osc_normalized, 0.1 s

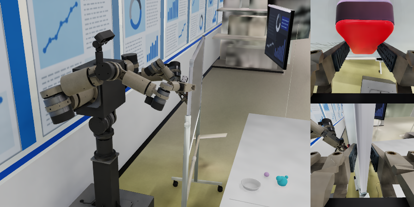R 532 -12 506, 12 96 -27, 99 -13 -2, 22. L 458 284 303, 60 8 -80, 14 -99 0, 50. Camera 935 -1682 1036, -32 88 -34, 94 34 0

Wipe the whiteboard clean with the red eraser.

[0.000, 0.000, 0.000, 0.000, 0.000, 0.000, 0.61, -0.005, 0.007, -0.002, 0.000, 0.000, 0.000, -0.20]
